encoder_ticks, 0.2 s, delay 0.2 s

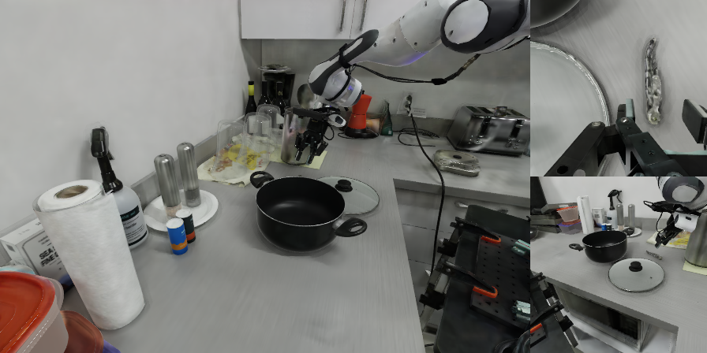R joints -17 53 -2 -76 36 118 60, 707 -125 85, 7 50 -86, 99 -15 0, 48. Camera 254 646 492, 56 -68 -48, -77 -64 1
1855,2655,2020,1185,2456,3389,2725,48

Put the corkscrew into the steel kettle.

1876,2730,2024,1243,2465,3415,2729,48
